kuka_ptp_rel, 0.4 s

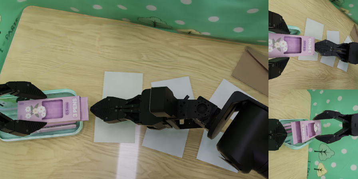R joints -20 -43 54 -120 -27 20 35, 294 109 98, -3 92 -39, 100 3 0, 0. L joints -17 114 -48 -135 53 2 -32, 269 231 137, 13 -62 -77, -98 -21 0, 56. Camera 150 3 766, 29 4 -96, 12 -99 0

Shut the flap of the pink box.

R: PTP_REL {A1 -0.75, A2 0.87, A3 -0.03, A4 -2.20, A5 -0.64, A6 2.97, A7 -1.07}
L: PTP_REL {A1 0.05, A2 0.03, A3 -0.01, A4 -0.02, A5 -0.01, A6 -0.08, A7 0.00}
L: GRIP(14.7)
